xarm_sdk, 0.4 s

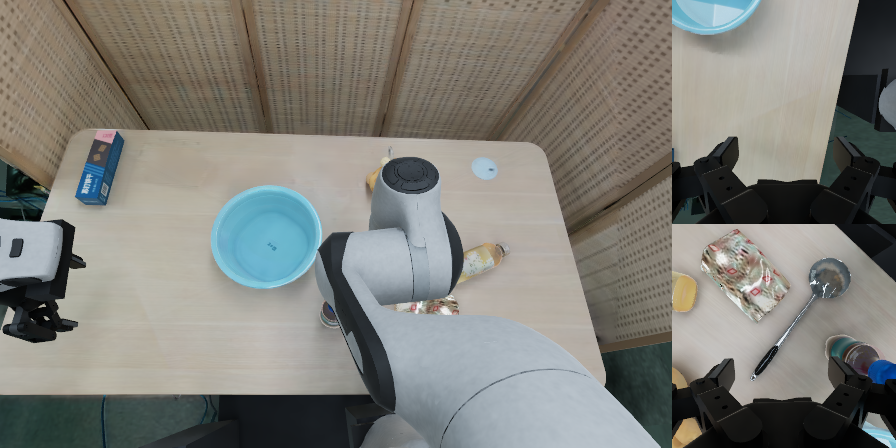R 340 -264 182, -11 -7 -99, -54 84 0, 85. L 329 249 319, -1 -3 -100, -100 -1 1, 85. Camera 162 -103 883, 38 -10 -92, -13 -99 5
right.set_servo_cartesian([339.8, -264.5, 181.7, 179.8, -7.5, -147.2])
right.set_gripper_position(849)
left.set_servo_cartesian([328.8, 248.8, 319.2, 179.5, -1.7, -89.6])
left.set_gripper_position(849)

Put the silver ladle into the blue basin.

right.set_servo_cartesian([341.3, -264.7, 138.3, 179.8, -9.7, -164.5])
